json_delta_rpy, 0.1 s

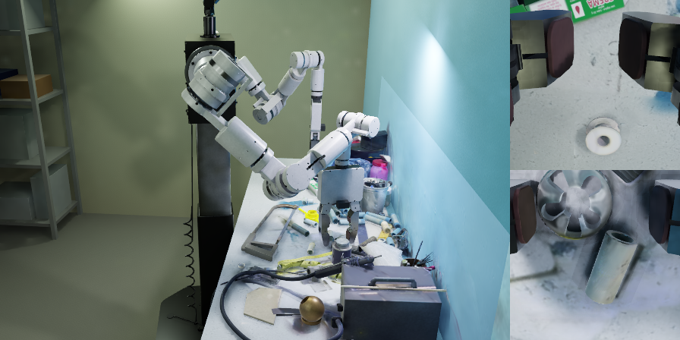R 438 -263 14, 0 -1 -100, -100 -8 0, 84. L 439 206 156, 0 0 -100, -20 -98 0, 38. Base. Camera -9 -1866 884, 9 94 -34, 100 -9 0

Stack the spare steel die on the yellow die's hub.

{"right": {"position": {"x": -0.4, "y": -1.3, "z": -1.1}, "rotation": {"roll": -0.1, "pitch": 0.2, "yaw": -0.3}, "grip": 0.72}}
